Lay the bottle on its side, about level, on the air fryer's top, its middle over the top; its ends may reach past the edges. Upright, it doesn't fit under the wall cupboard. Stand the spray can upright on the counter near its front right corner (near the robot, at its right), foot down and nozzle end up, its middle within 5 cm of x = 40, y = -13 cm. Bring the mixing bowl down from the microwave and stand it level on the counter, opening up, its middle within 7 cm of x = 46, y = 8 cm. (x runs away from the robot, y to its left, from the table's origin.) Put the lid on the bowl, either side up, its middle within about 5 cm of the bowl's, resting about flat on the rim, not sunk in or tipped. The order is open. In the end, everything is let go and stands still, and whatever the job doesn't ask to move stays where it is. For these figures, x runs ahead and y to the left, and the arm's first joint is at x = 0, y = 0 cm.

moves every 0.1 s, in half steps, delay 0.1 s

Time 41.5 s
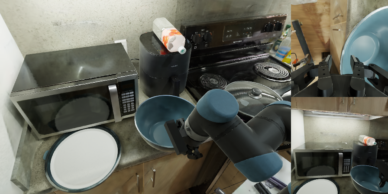C542 R531634335490596527463472589040

R324492485488424488500
R303514489488418488500
R295544498486418487500
R292568506486418487500
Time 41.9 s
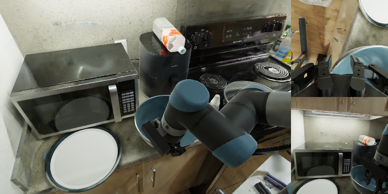C542 R512633333488598519438478575040

R303586513488420488500
R313600517488422488500
R339600519490430488500
R361596517491438490500
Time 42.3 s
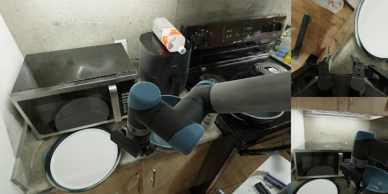C542 R488642334489599509415486551040

R394578515493450493500
R421562513495460495500
R448542509496474497500
R466524507498484498500
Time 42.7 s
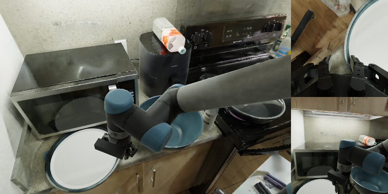C542 R475652336492600503405491531040

R481512505500492500500
R487504504
R493500503
R493498503
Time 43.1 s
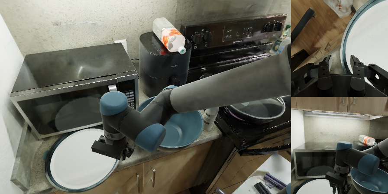C542 R472655336492600502404492527040

R495498503
R498498502
hold
hold
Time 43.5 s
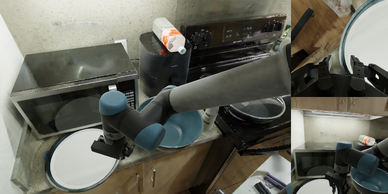C542 R472655337492600503404491526040

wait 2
R498514500
R496528499
R494546499
R492560497
R494562497
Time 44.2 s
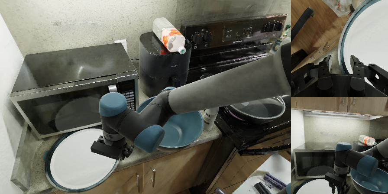C542 R471657337491600503404491526040

R497558495
R499550496
R501542496
R503532496
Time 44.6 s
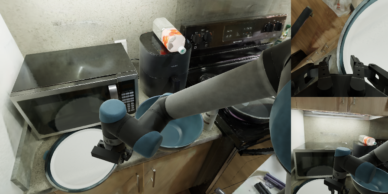C542 R470663337491600503404491526040

R503522496
R505516497498500498460
R505512497498500498460
R505510497498500498460
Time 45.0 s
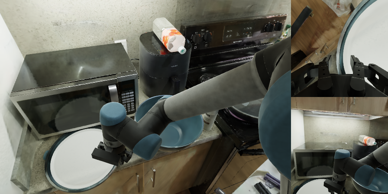C542 R470666337491600503404491526040

R505508497
R503506496498500500476
R503504496498500500486
R502504498498500500486
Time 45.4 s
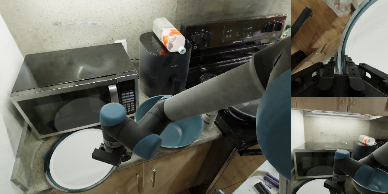C542 R470666337492600503404491526014

R502504498500500500486
R502504498
R502504498
R502504498
R502504498
R504504499
R504504499
R504504499
R504498499496500497490
R504492499494500497490
R509492483494500497490
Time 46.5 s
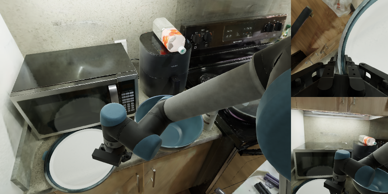C542 R470666337491600503404491526014

R513492470
R518494450
R523496433
R521498435502500500490
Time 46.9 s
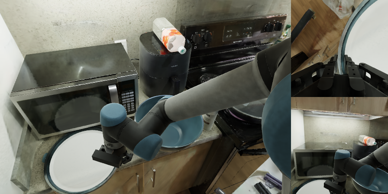C542 R471666334493600501404493526014

R518500442504500501490
R513500460504500501526
R509500473504500501526
R507498483502500500526
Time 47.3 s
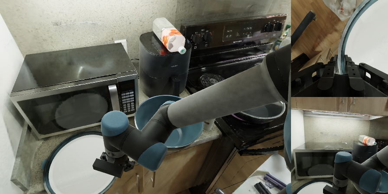C542 R473666327492600501404492526014

R506498491502500500526
R503496494502500502515
R500494498
R500494500
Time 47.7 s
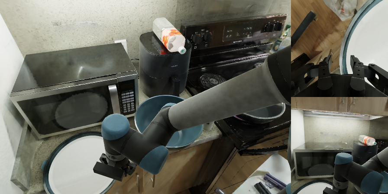C542 R474667325493600502404492526040

R500494500
R500496500
hold
hold
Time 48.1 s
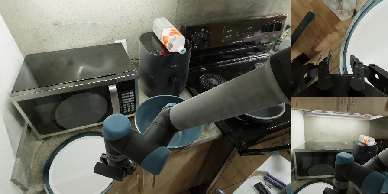C542 R474666325492600502404491526040

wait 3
R496502497501504506500
R493504493504508513500
R487506484509516530500
R480506474513524545500
R473508467518530560500
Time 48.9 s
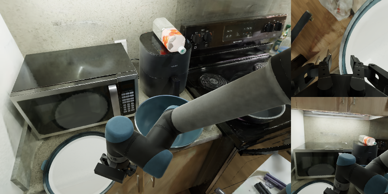C542 R473666325486599505405485529040

R470508462523536569500
R470508460527538571500
R470508460530538572500
R473508465528536564500
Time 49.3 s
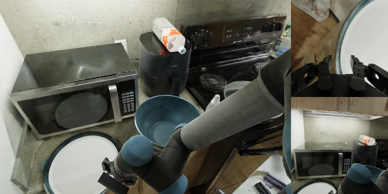C542 R469667321462591518418458539040

R477506470527532557500
R484506477521526544500
R489506482516520535500
R494506487512512522460
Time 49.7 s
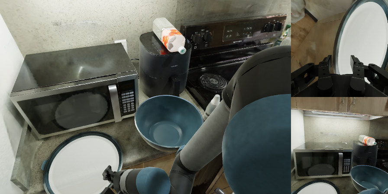C542 R466668317445576534437435542040

R497506491508508513460
R499506494503504507460
R501506496
R500506498500502500476
